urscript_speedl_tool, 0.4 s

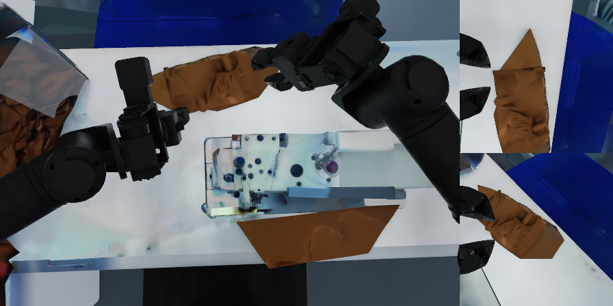R 86 702 240, -36 92 18, 71 39 -58, 28. L -103 763 172, 7 90 43, 98 -13 12, 27. Camera 862, 3 99 11, 100 -3 0

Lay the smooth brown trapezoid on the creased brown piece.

speedl(in_tool([-0.011, 0.010, -0.059, 0.11, -0.12, -0.10]), a=5) # right
rq_move(177) # right
speedl(in_tool([-0.030, -0.023, -0.022, -0.12, 0.05, 0.20]), a=5) # left
rq_move(179) # left
